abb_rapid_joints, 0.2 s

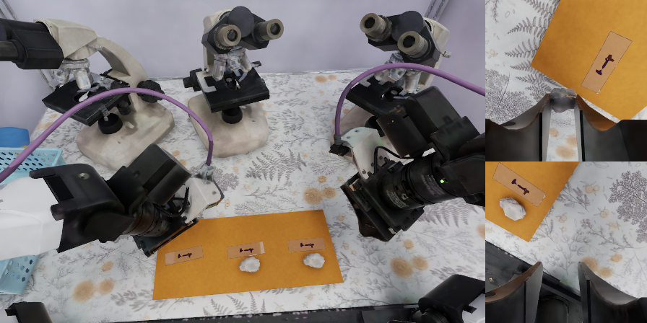R joints 26 54 46 -60 -4 -10, 154 -224 129, 31 22 -93, 59 -81 1, 39. L joints -51 73 40 -35 -6 13, 182 143 65, 35 -19 -92, -84 -50 -21, 23. Camera -47 -2 571, 61 -2 -79, -5 -100 -1
T_ROB_R: MoveAbsJ [25.6,54.4,45.6,-60.1,-3.7,-9.5], vmax, fine, tool0;
T_ROB_R: g_MoveTo 38.8;
T_ROB_L: MoveAbsJ [-50.6,73.2,40.4,-35.3,-6.2,12.7], vmax, fine, tool0;
T_ROB_L: g_MoveTo 23.3;

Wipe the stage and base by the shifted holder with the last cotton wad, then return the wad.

T_ROB_R: g_MoveTo 39.1;
T_ROB_L: MoveAbsJ [-55.5,80.7,47.3,-44.8,-1.1,17.8], vmax, fine, tool0;
T_ROB_L: g_MoveTo 0.0;
